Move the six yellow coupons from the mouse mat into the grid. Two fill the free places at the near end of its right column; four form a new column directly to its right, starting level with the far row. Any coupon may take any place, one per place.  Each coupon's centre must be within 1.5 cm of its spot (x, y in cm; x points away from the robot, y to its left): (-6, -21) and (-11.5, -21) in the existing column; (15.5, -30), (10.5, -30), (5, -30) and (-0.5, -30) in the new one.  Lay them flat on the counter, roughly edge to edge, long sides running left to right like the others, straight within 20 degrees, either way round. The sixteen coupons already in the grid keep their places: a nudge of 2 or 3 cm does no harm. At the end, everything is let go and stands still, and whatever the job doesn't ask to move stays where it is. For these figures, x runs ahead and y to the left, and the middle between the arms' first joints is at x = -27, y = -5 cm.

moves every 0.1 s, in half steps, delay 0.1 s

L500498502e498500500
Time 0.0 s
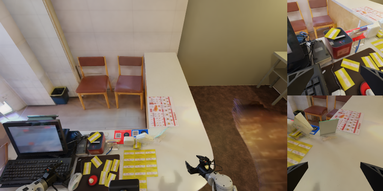C546 R586748338468557576592498540089e583718215 L380749329528558576594501465090e399751224

L501494506502502502500e496498502
L503488514506504503500e490494501
L506482523508506505500e484490502
L507478529508506505500e480486504
L511470535512508505500e475484506
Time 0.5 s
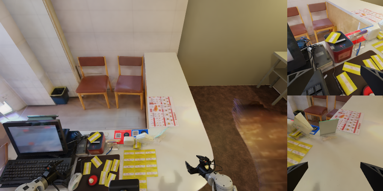C546 R586748338468557576592498540089e583718215 L380745334529554579593505462090e396749224

L514464540514510505500e471480505
L518460546516510506500e467476509
L523454551518510504500e465474511
L529450553518510502500e463472512
L533444557518510500500e458468516
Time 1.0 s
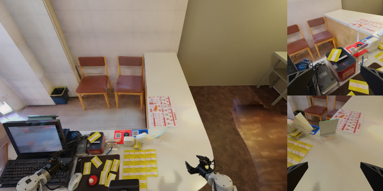C546 R586748338468557576592498540089e583718215 L385733346534542584589515457090e387744227

L536440560520508496500e458464520
L538438560519508492500e458462520
L542440560517506490500e457460526
L542440562517504486500e457458528
L544442563514502481500e459456532
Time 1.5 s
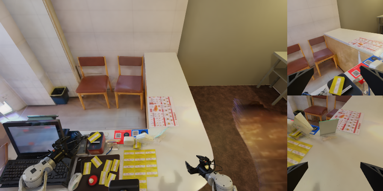C546 R586748338468557576592498540089e583718215 L393716361540524589588516456090e378735232

L540450562508500477500e460454536
L538456562507498475500e462452538
L530468563501492472500e464452541
L528484565493490469500e467450545
L524498565489488469500e471450549
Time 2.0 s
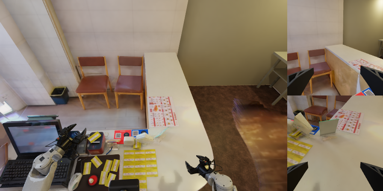C546 R586748338468557576592498540089e583718215 L402703379538506592592493462090e368723243

L518518562483486470500e475452552
L514538560477482470500e479454552
L513558556471480471500e483454555
L514580546465478472500e484454557
L511596535458476476500e488456557
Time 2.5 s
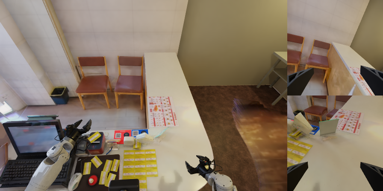C546 R586748338468557576592498540089e583718215 L404712394522517596591460486090e363711256

L512612521454478481500e492460558
L512620505453476485500e496464556
L511628487449476487500e500466556
L515632469447478491500e503468555
L512626455446478495500e505470555
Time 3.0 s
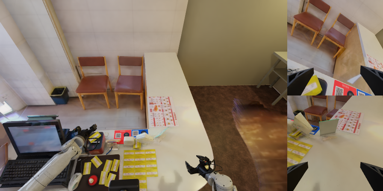C546 R586748338468557576592498540089e583718215 L405745393506557582582450529090e362702270

L514610443448480499500e507470551
L511602431450480501500e509474549
L510598421449482503500e510478545
L508584416451486503500e512482541
L508570416455488506500e510484537
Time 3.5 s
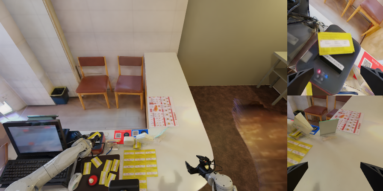C546 R586748338468557576592498540089e583718215 L407771374494588547573472562090e364696282

L506554418461488506500e511486533
L505542424465490507500e511488529
L504532436469492507500e510490525
L505522450476496504500e508492521
L502516462484496502500e505494513
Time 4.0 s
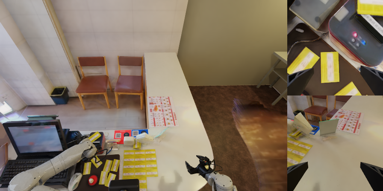C546 R586748338468557576592498540089e583718215 L408781356486597518568496573090e366693288

L498508478492498503500e503498506
L501502492e502498504
hold
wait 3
L502534502e505504515
L504600502e514516540
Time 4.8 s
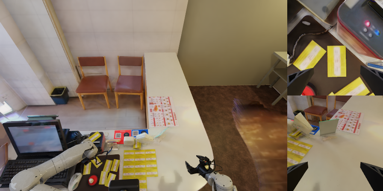C546 R586748338468557576592498540089e583718215 L409784354485598516567498574090e367693291

L501620492e516524546
L498572482494500501500e510516525
L499522490
hold
hold
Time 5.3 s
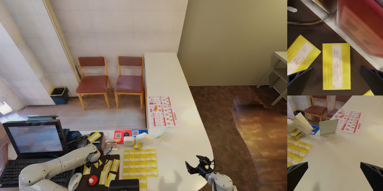C546 R586748338468557576592498540089e583718215 L409799353485598514567499574090e369695296

hold
L500502500500500500474
L500500500500500500474
L498502500500500500485
L498504500
L500506500
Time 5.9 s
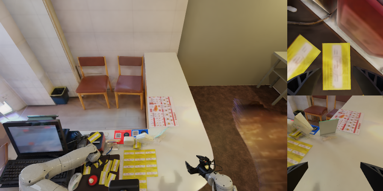C546 R586748338468557576592498540089e583718215 L409799353485598514567499574064e369695296

L500506500
L500506500
L498506500
L498506498
L498506500
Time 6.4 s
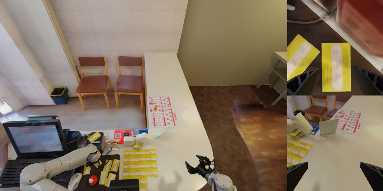C546 R586748338468557576592498540089e583718215 L409800353485598514567499574064e369696297

L500504500
L500504500
L500506500
L498506500
L498506498
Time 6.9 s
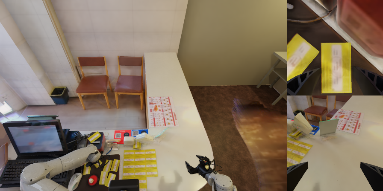C546 R586748338468557576592498540089e583718215 L409801353485598514567499574064e369696297

L500506498
L500506500
L500506500
L498506500
L498506500
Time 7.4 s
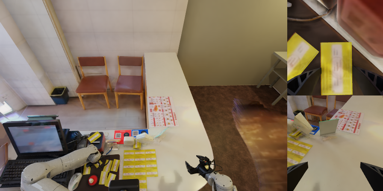C546 R586748338468557576592498540089e583718215 L409803353485598514567499574064e370696298

L500506500
L500506500
L500500500
hold
L500498500
hold
L500500500
hold
L500500500500500500483
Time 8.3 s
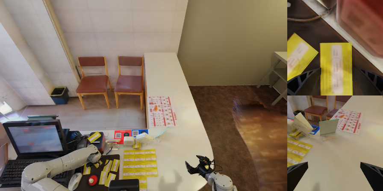C546 R586748338468557576592498540089e583718215 L409803354485598514567499574064e370696298

L500500500500500500483
L500500500500500500491
hold
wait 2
L500486500500500500506
L500470500
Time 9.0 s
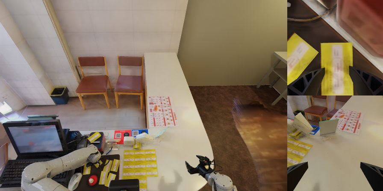C546 R586748338468557576592498540089e583718215 L409802353485598514567500574051e370696298

L530450503500516500500
L562440506502532500500
L576434507502538500500
L574434507502538500500
L574434507502538500500
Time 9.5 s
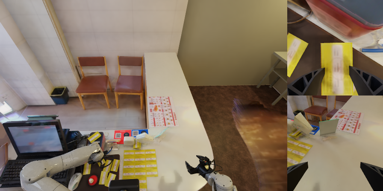C546 R586748338468557576592498540089e583718215 L422789354489598517583500556051e372691300

L574436505502538500500e516484520
L574434507502538500500e518486522
L576438503500538498500
L544464502502522500500
L512486503502506500500
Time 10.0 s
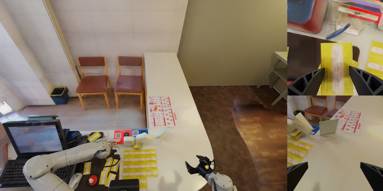C546 R586748338468557576592498540089e583718215 L439774355495598520596499528051e376687305

hold
hold
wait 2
L507500507502504500500e505498507
L528502521508516501500e518494522
L561504538514534501500e536488542
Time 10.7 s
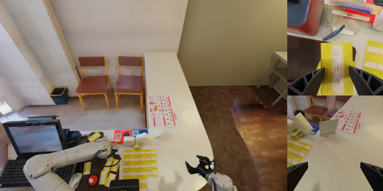C546 R586748338468557576592498540089e583718215 L442774357496597523597498523051e379685308

L596510544516552502500e556486560
L629516537516566502500e575486572
L655524517514576503500e595488576
L676532489510586503500e611492575
L686542452504592504500e624498570
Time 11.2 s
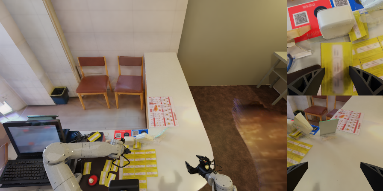C546 R586748338468557576592498540089e583718215 L476778364514593534592500462051e398682322

L679550417499594506500e633504559
L664558388495594508500e636510548
L635562371493588511500e635516533
L606560364493580513500e627520521
L579552369492570515500e614520509
